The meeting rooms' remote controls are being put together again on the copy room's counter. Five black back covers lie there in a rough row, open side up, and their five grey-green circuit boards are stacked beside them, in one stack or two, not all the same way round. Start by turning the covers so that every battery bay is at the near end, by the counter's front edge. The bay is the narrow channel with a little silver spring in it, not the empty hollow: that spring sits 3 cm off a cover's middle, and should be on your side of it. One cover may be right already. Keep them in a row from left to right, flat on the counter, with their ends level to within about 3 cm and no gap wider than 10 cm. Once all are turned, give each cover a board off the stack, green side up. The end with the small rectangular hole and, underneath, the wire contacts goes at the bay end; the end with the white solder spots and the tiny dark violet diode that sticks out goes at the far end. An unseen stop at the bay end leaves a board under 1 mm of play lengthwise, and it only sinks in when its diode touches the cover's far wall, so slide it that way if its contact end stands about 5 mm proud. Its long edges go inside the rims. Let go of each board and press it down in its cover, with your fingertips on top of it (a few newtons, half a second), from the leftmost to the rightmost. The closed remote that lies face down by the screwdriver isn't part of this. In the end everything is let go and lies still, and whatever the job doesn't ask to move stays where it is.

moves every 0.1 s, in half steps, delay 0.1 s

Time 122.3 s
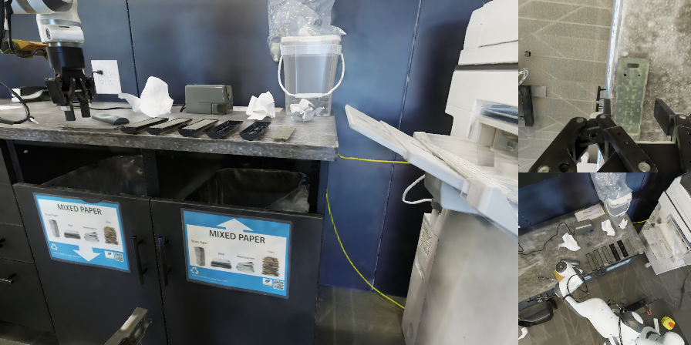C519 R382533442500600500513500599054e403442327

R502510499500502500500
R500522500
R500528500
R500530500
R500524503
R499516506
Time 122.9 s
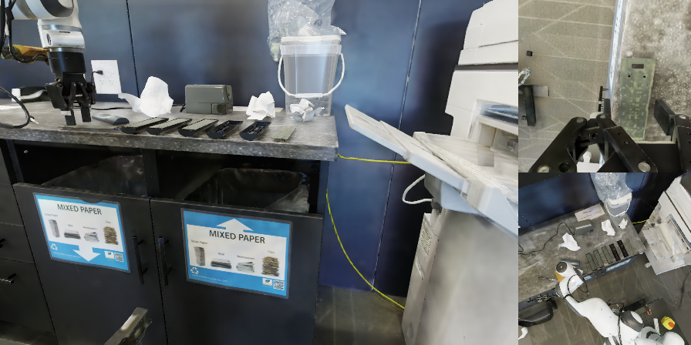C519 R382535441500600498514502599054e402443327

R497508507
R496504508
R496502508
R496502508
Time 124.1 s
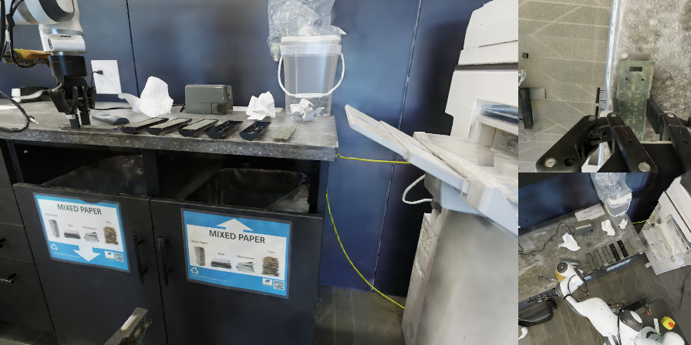C519 R382537443500600500515500599036e402444327

R499500496498500501464
R499500496
R499500496
R499500496
R499500496
R499476496
R499454496
R511438495500490500490
R524426492500480500490
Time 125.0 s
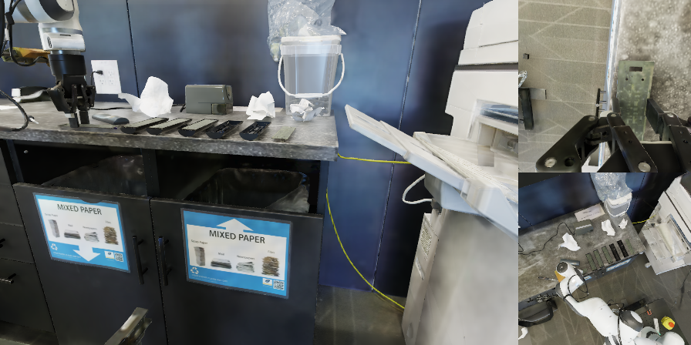C519 R382537443500600500515500599036e402443327

R555434487499464498490
R583448482499454498490
R579466483498460497490
R588480481498462497490
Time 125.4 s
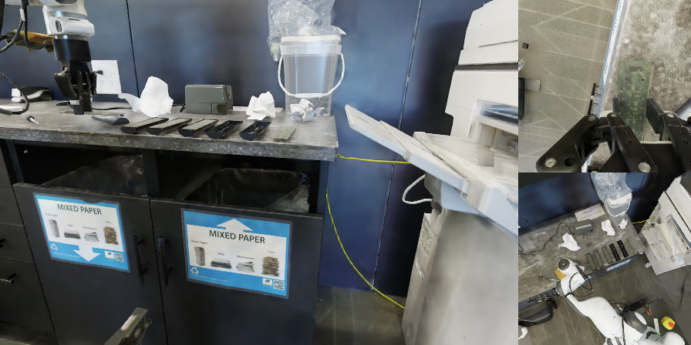C519 R387528442498600500500500600036e405437326

R589486483500460497490
R593490482502460496490
R599490483502458496490
R603486482502458496490
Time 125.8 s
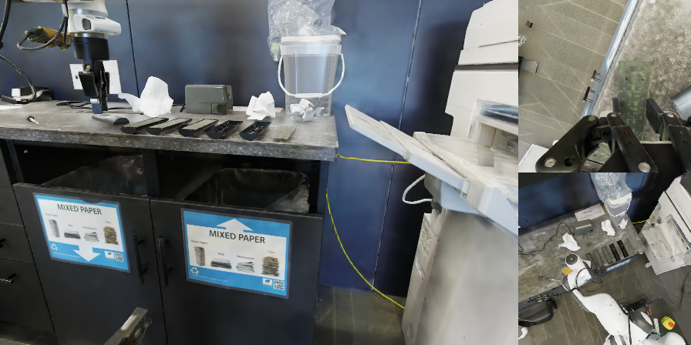C519 R398528440497600499485501599036e409433325

R602484484503458498490
R603484485503458498490
R604484484503456498490
R603486485502458496490
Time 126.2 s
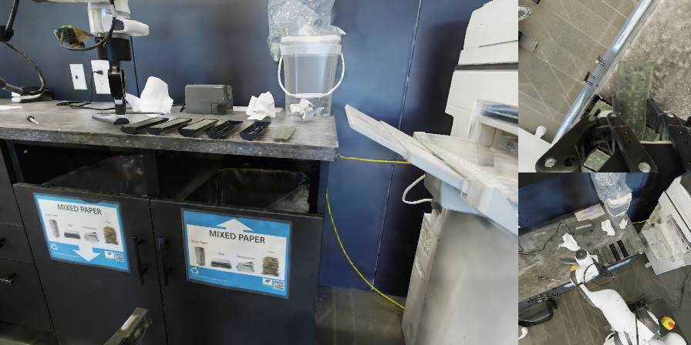C519 R414528438496600498464501593036e415428324

R603486485502458496490
R604486487502456496490
R602486488504458495490
R605486488504458495490
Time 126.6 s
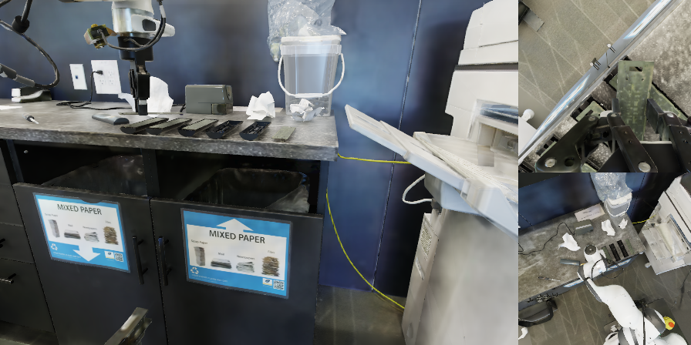C519 R428528436496600497447500585036e421425323

R605486488504456495490
R603486490502458496490
R606486490502458496490e550484491
R609486491502458496490e551486493
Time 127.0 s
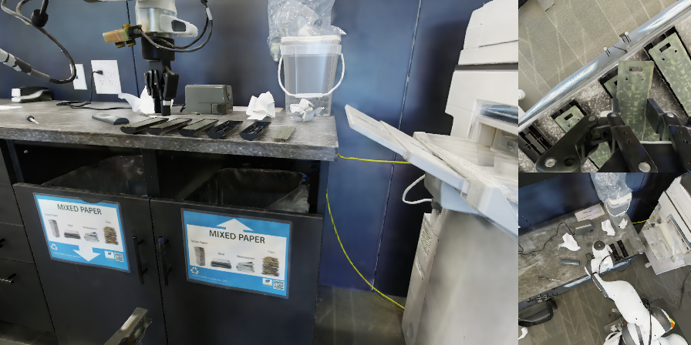C519 R441528434496600496431500573036e426423322

R608486489502458496490
R609486491504458495490
R608490489504458495490
R602492491504460495490
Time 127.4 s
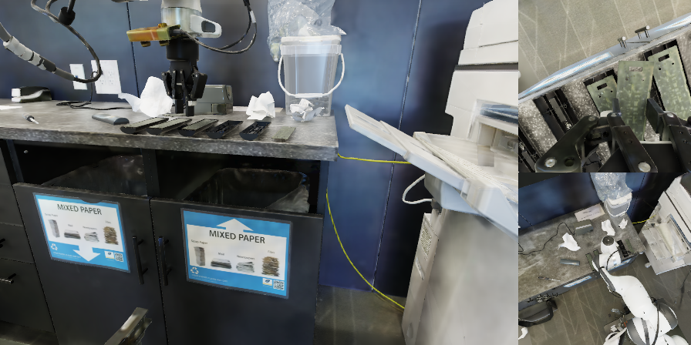C519 R454528432495600496420499560036e433423322

R579492493503470493490
R571492496503472493490
R562494497503472493490
R559494500501472494490
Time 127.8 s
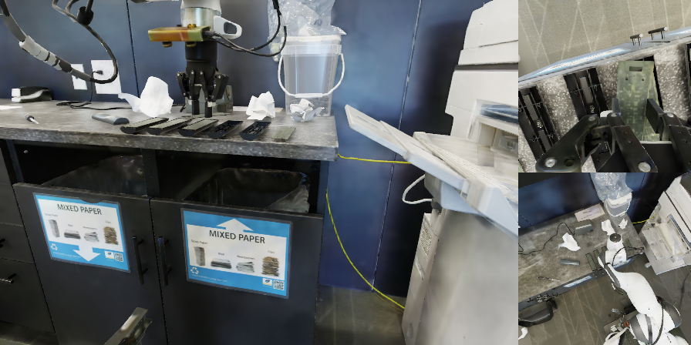C519 R465528430495600496411498546036e438423322

R559496500500474493490
R556496502501478492490
R551496503501482492490
R541496505501486492490
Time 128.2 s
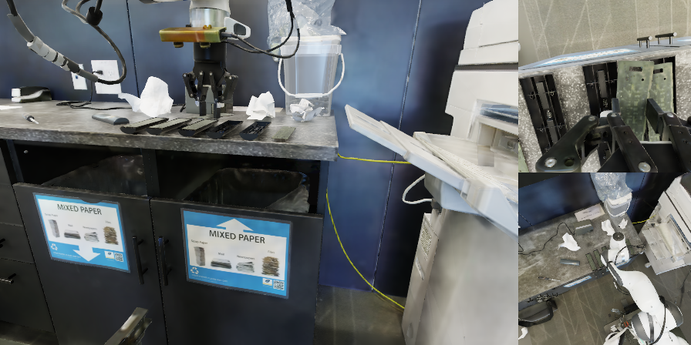C519 R470528429495600496407497536036e440423322

R541496505501484492490
R542498507500482493490
R546498506500478493490
R546498506500480493490
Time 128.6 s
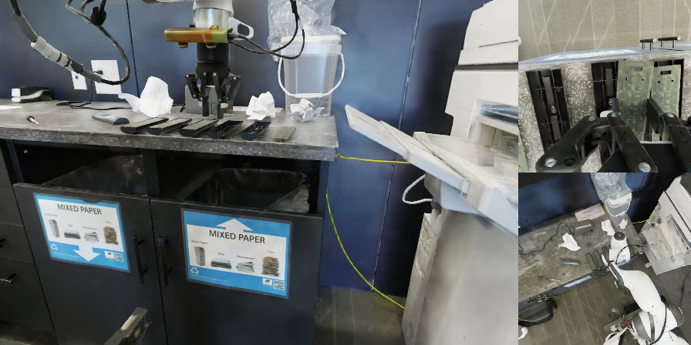C519 R472529428495600495405497530036e441423322

R543498508501484492490
R537498510501490492490
R533498511501492492490
R530498511501494492490
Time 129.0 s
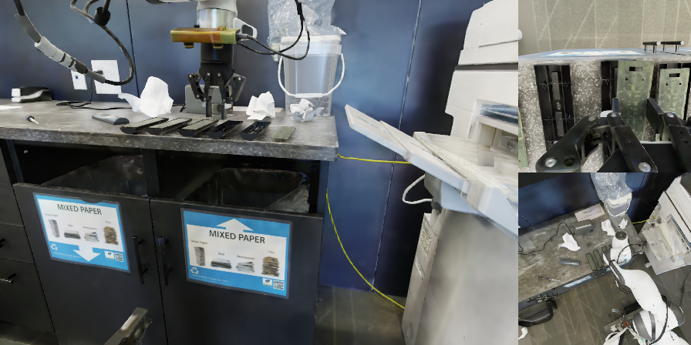C519 R474529428495600495403497525036e442423322

R530498511501494492490
R531498512501496492490
R528498512501496494490
R520498510
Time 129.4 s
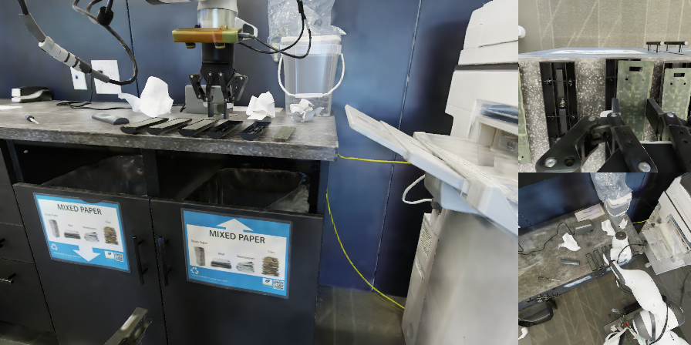C519 R476528428497600496403499523036e442423322

R511500509
R505500506
hold
hold
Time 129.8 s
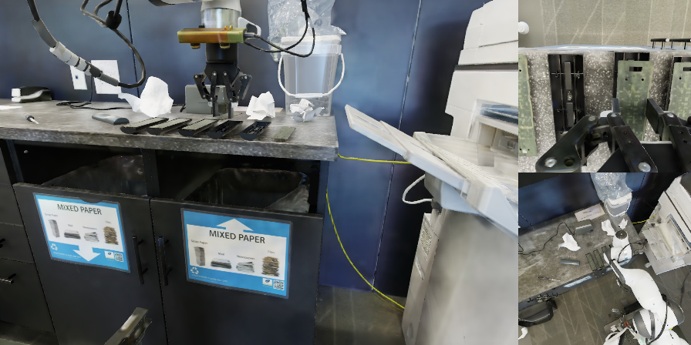C519 R478528429499600496402500522036e443424322

R498498497
R496498495
R498498494
R498498494
R498498494
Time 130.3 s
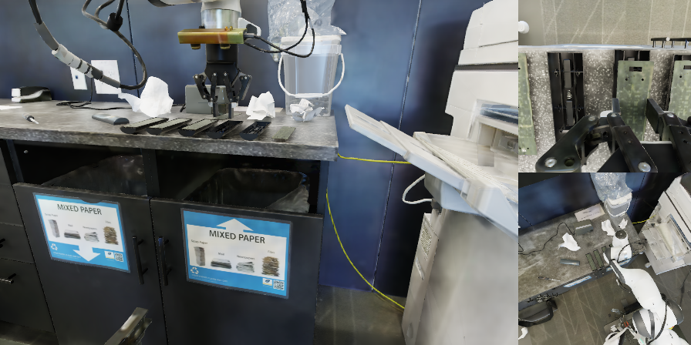C519 R478529430499600496402500522036e443424323

R498498497
R498498497
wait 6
R498508497
R498516494
R497522492
R498528494
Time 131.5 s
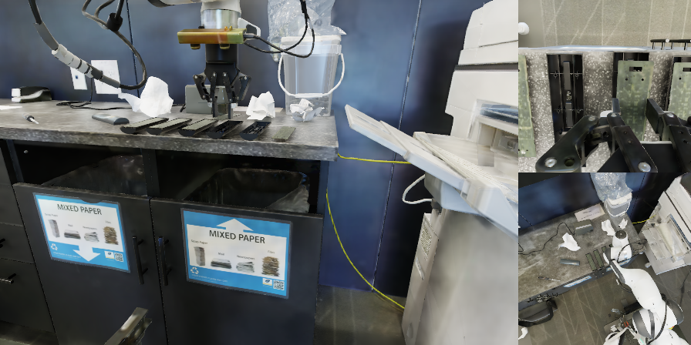C519 R477529429499600495402500522036e443424323

R499530496
R500526500
R501524504
R500522507
